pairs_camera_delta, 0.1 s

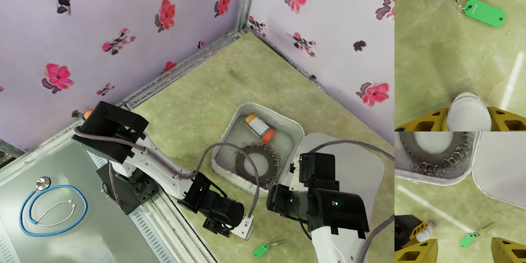R 220 182 637, 1 24 97, 95 29 -8, 44. L 103 278 757, 49 57 65, -46 81 -36, 27. Camera 837, 0 -41 -91

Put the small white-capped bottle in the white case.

R: position x=+41 y=+35 z=-16 rotation rx=+0.0 ry=+8.4 rz=+22.8 grip=+1 | L: position x=+0 y=-23 z=-45 rotation rx=+0.3 ry=-0.4 rz=-0.4 grip=-7
